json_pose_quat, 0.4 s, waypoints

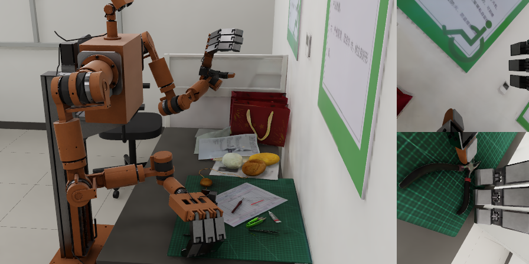R 417 -496 8, -2 8 -100, 31 95 7, 30, tips -136 -57 127, -128 -88 119, -105 -115 118, -85 -144 112. L 460 401 409, 93 2 -38, 38 -2 92, 121, tips -131 38 143, -217 178 107, -191 209 105, -162 233 93. Camera 517 -1776 866, -10 93 -34, 99 10 0
{"right": {"position": [0.417, -0.496, 0.008], "rotation": [0.016, -0.157, -0.987, -0.037], "gripper": 0.030, "thumb": [-0.136, -0.057, 0.127], "index": [-0.128, -0.088, 0.119], "middle": [-0.105, -0.115, 0.118], "ring": [-0.085, -0.144, 0.112]}, "left": {"position": [0.460, 0.401, 0.409], "rotation": [0.384, 0.591, 0.584, 0.404], "gripper": 0.121, "thumb": [-0.131, 0.038, 0.143], "index": [-0.217, 0.178, 0.107], "middle": [-0.191, 0.209, 0.105], "ring": [-0.162, 0.233, 0.093]}}

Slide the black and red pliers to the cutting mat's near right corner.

{"right": {"position": [0.416, -0.496, 0.020], "rotation": [0.015, -0.159, -0.986, -0.038], "gripper": 0.029, "index": [-0.128, -0.089, 0.124], "middle": [-0.105, -0.116, 0.122]}, "left": {"position": [0.461, 0.403, 0.410], "rotation": [0.382, 0.591, 0.583, 0.405], "thumb": [-0.132, 0.038, 0.143], "index": [-0.216, 0.178, 0.107], "middle": [-0.191, 0.208, 0.106]}}
